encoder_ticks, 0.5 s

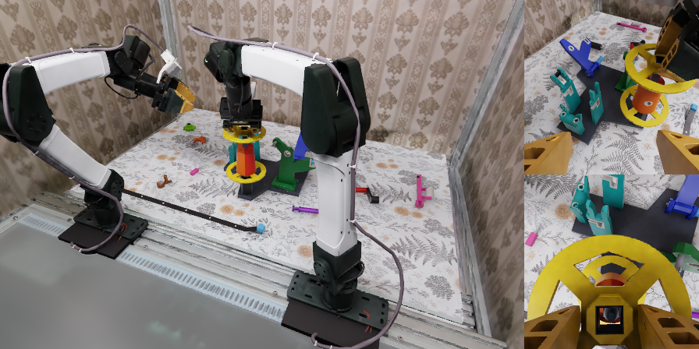R joints 60 101 100 -66 19 36, 254 19 228, 47 16 -87, 33 -94 0, 39. L joints 3 62 59 -47 56 43, 261 183 274, 41 -80 -43, -88 -47 4, 60. Camera -405 -304 598, 76 31 -58, 38 -92 0
2725,3192,3187,1302,2264,2459,39,2080,2755,2718,1510,2686,2540,60

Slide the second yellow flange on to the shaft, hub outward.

2726,3176,3152,1334,2264,2467,0,2080,2755,2718,1510,2686,2540,61
